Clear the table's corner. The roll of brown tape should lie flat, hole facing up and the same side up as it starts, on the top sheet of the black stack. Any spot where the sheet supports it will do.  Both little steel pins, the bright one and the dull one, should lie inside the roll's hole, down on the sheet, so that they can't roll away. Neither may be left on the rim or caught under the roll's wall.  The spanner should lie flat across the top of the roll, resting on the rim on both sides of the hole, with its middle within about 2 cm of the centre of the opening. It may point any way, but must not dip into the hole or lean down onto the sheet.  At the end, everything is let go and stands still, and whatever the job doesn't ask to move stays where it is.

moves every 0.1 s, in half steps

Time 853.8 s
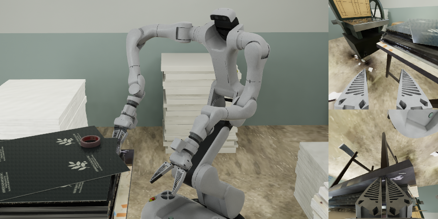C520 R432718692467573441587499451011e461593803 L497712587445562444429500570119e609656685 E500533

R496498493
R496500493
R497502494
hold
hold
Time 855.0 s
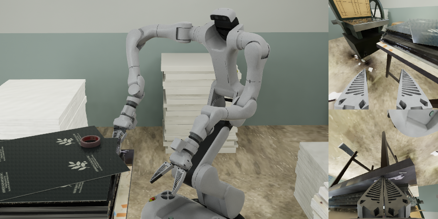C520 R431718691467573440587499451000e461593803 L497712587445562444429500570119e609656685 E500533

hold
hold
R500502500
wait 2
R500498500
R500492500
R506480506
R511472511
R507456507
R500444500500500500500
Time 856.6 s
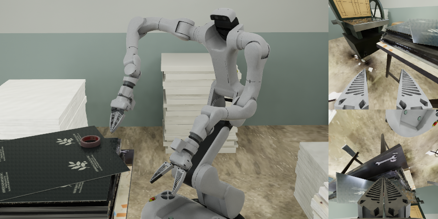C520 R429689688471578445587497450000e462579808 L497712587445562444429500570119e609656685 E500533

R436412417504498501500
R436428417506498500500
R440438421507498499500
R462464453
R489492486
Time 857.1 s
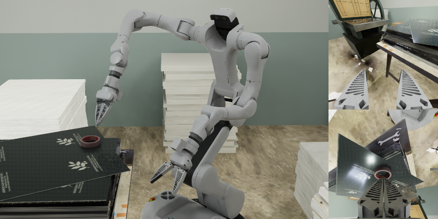C520 R417674671472580447587498451000e456569790 L497712587445562444429500570119e609656685 E500533

R503506503
R500504503
R500504503
R500504503
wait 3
R493506493e497506489
R476520473501498501500e493524470
R460536453501498504500e489550446
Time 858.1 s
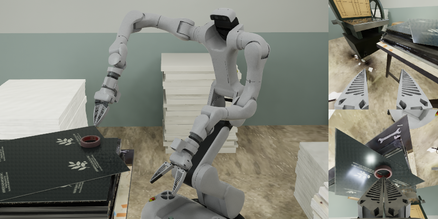C520 R414675667471579446588499452000e456572787 L497712587445562444429500570119e609656685 E500533

R458566451e491574436
R468588459e497586436
R479592473506502494500e504582446
R490574490506502494500e505560465
R499544501e503530486
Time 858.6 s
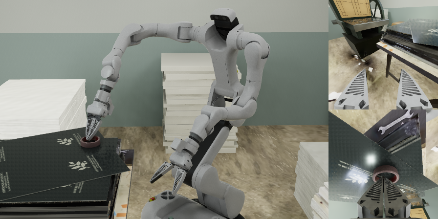C520 R407690658472581448587499451000e455587775 L497712587445562444429500570119e609656685 E500533

R501516501
hold
R497496497
R497496497
hold
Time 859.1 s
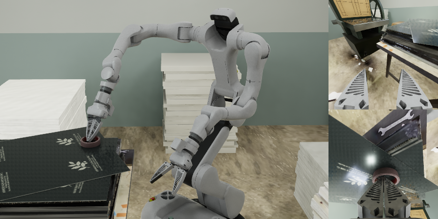C520 R407691658472581448587499451000e456589775 L497712587445562444429500570119e609656685 E500533

hold
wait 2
R500500500500500500512
R500500500500500500512
R500500500500500500510
hold
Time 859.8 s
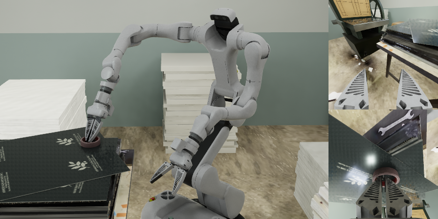C520 R407691658472581448587499451011e456588775 L497712587445562444429500570119e609656685 E500533

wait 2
R500492500
R499484499
R504468501
R510458507
R535446530497516500500
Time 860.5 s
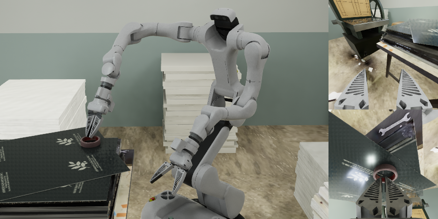C520 R409684660470581449586500450011e455586778 L497712587445562444429500570119e609656685 E500533

R554438550497532503500
R571434559496538501500
R573432560496538501500
R573432563496540501500
R574434562496540501500
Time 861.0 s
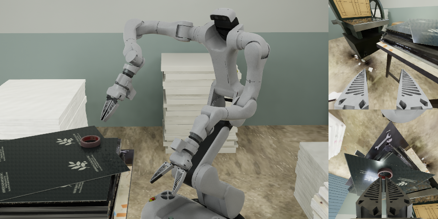C520 R425668676453579461565501424011e456583791 L497712587445562444429500570119e609656685 E500533

R545460535496522501500
R518488507497506500500
hold
hold
hold
hold
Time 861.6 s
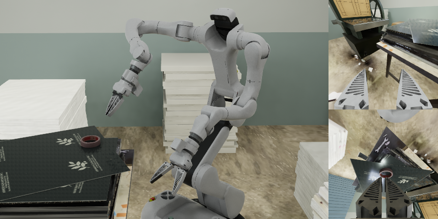C520 R429665679450578463560500420011e456582792 L497712587445562444429500570119e609656685 E500533

R509508497500500497500e499500493
R524520490500502492500e496498484
R547538479499504484500e495498472
R564552471498508477500e494498459
R581568471499512473500e494498448
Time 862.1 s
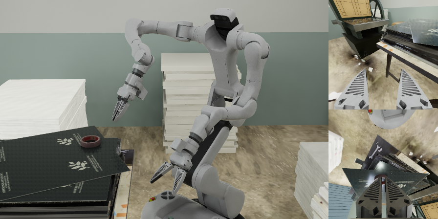C520 R440673675459583464556492418011e456582786 L497712587445562444429500570119e609656685 E500533

R588580473499514473500e495498438
R588588479499518473500e498498429
R581590486502524476500e501498421
R567590497505528482500e506500414
R551590512507530487500e511502411
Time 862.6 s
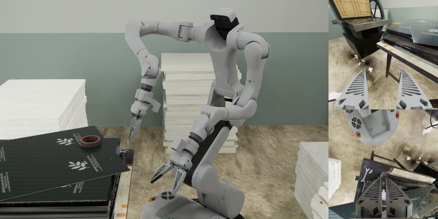C520 R459695673470592473535484408011e456581769 L497712587445562444429500570119e609656685 E500533

R529588527510532496500e517502411
R505578537510534504500e523504411
R484566546510532513500e527504413
R464550555510530521500e532504418
R450532557508526528500e534506423
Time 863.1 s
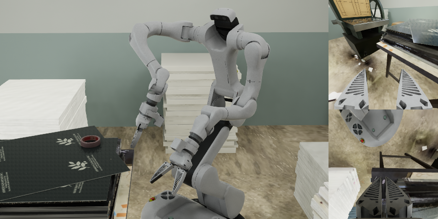C520 R456712686457590491508494400011e462582749 L497712587445562444429500570119e609656685 E500533

R443512556507522530500e536506431
R440496553507518530500e535504441
R441484543505514531500e532506450
R449480533504510527500e529508458
R463482525503508520500e523506469
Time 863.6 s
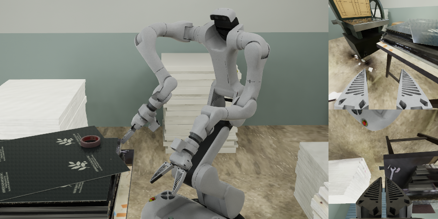C520 R442710698436577503494499400011e469583736 L497712587445562444429500570119e609656685 E500533

R477486514501504513500e513504482
R490494504500502506500e506504492
R497500503
hold
hold
hold
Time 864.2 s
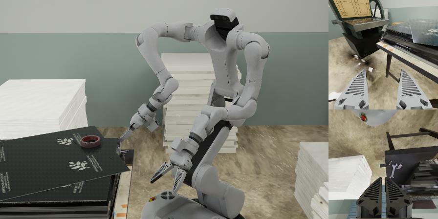C520 R440708699433574504493499400011e471583734 L497712587445562444429500570119e609656685 E500533

R500504503e504498493
R500508503503498500500e513492482
R500512500e524482471
R501512496e533476462
R500506489e537474461
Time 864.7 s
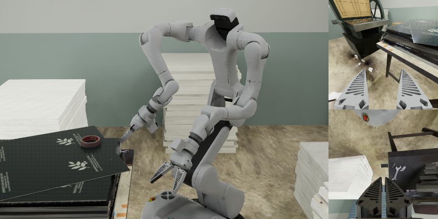C520 R440711702433574505493501400011e475580729 L497712587445562444429500570119e609656685 E500533

R500500483e534476467
R499498482497498500500e523484478
R499498487e510492490
R500500494
hold
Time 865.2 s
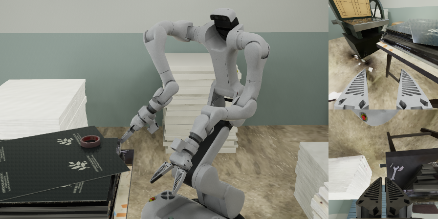C520 R440711700433574504493499400011e479577725 L497712587445562444429500570119e609656685 E500533

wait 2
R497504491500500500510
R496506484499502501510
R500506489500500500506
R503508489
R500510483
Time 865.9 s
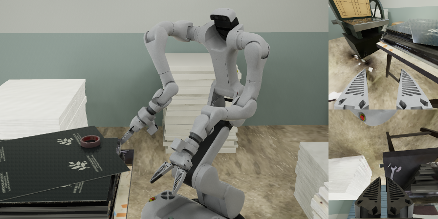C520 R440712697433574504493499400019e480578724 L497712587445562444429500570119e609656685 E500533

R500508486
R502508487
R499510484
R499508487
R502508487
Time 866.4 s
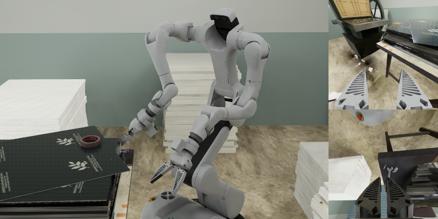C520 R439713694433574504493499400019e481580723 L497712587445562444429500570119e609656685 E500533

R502510484
R502508487
R500510489
R499510484e496520504
R502508487e494518506
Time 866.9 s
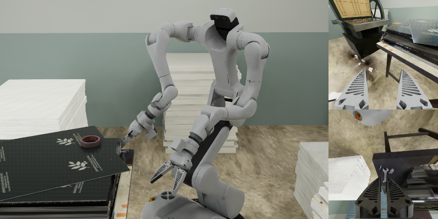C520 R439715690433574504494499400019e482582723 L497712587445562444429500570119e609656685 E500533

R500508494
R499506490499502501500
R502508487
R503508492
R501508496
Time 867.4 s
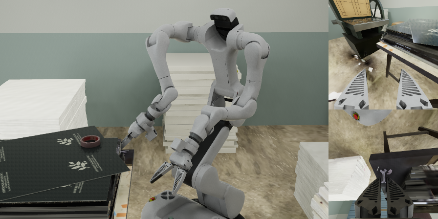C520 R438716688433574504492498400019e482584723 L497712587445562444429500570119e609656685 E500533

R501512499
R503514500e491518508
R503510500e490516510
R500506506
R500504503
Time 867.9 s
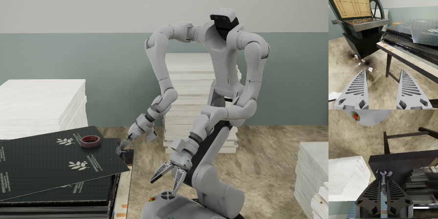C520 R438718688433574504493499400019e481587724 L497712587445562444429500570119e609656685 E500533

R501504499
hold
hold
hold
hold
hold
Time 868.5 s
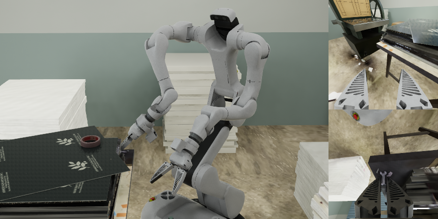C520 R438718688433574504492499400019e481587724 L497712587445562444429500570119e609656685 E500533

R501500499500500500481
R501500499500500500481
R501500499500500500491
R500500500500500500491
R500500500500500500491
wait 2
R500496500
R501490501
R507482510
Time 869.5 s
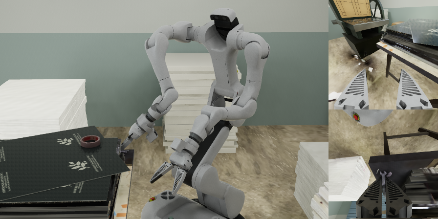C520 R439717688433574504493499400010e481586724 L497712587445562444429500570119e609656685 E500533

R512476519
R517472526
R517472526
R518452527
R521434530
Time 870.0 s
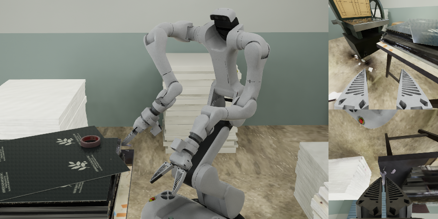C520 R445709694433574504493499400010e480579724 L497712587445562444429500570119e609656685 E500533

R505404517500498500491
R493384504500494500491
R472394477499486501491e511376514
R460416458499480501491e517390517
R447426437499474501491
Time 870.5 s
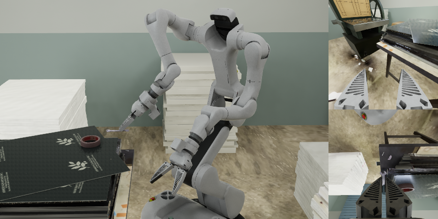C520 R441688690433574496505499400010e480555728 L497712587445562444429500570119e609656685 E500533

R439428426500472500491
R433428425500472500491
R432426424500472500491
R433428423499472499491
R435428421499472499491
